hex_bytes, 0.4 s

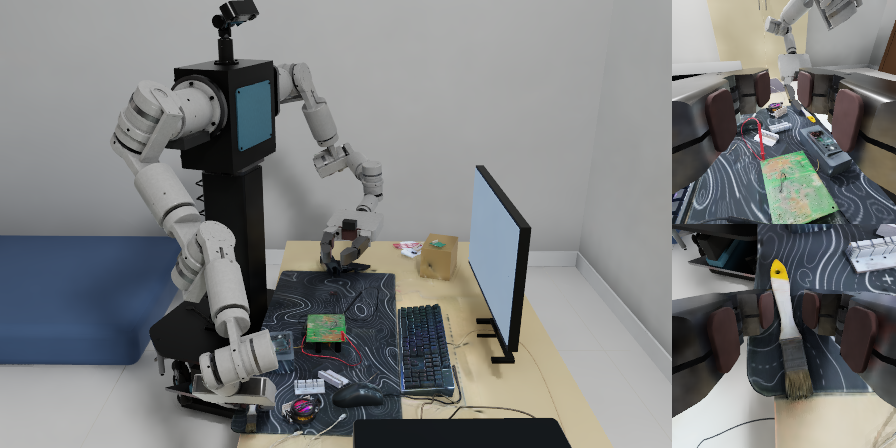R -200 944 1321, 6 68 73, 99 3 -10, 41. L -4 706 1658, -29 10 -95, -96 3 29, 40. Camera 962, 0 34 94, 100 0 0

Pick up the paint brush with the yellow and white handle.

7E47FF805800800800B068008008008008008009E6
